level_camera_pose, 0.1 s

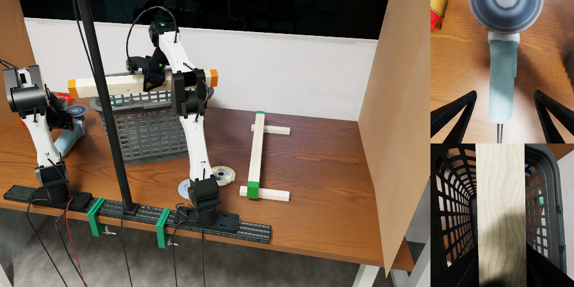R -247 548 1182, -48 84 23, -18 -35 92, 38. L -608 749 1206, 5 88 47, 100 -1 -8, 85. Camera 853, 0 56 83, 100 -1 0
R438637545452584523482465592038 L348687552505588547600499492085

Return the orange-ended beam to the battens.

R438631544449582526482460590000 L348687552505588547600499492086
